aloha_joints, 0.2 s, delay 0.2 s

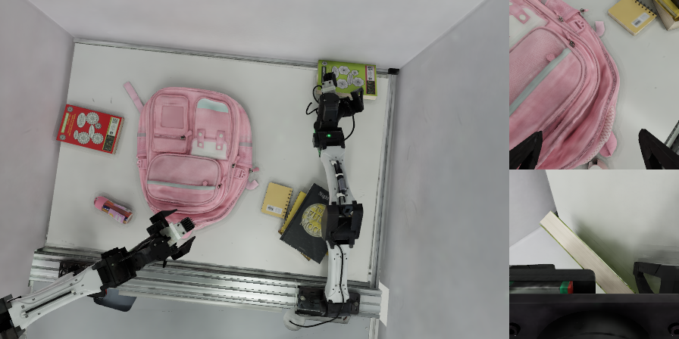R joints 9 157 130 -11 35 -32, 682 -391 47, 72 -47 -51, -5 69 -72, 95. L joints -61 82 53 -24 -10 -5, 209 87 140, 44 -44 -78, -77 -63 -8, 96. Camera 357 -126 1174, 4 1 -100, 10 -99 -1
[-1.060, 1.428, 0.933, -0.416, -0.167, -0.086, 1.00, 0.152, 2.739, 2.268, -0.190, 0.614, -0.559, 0.99]

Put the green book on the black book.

[-1.060, 1.428, 0.933, -0.416, -0.167, -0.086, 1.00, 0.144, 2.743, 2.233, -0.044, 0.501, -0.954, 0.85]
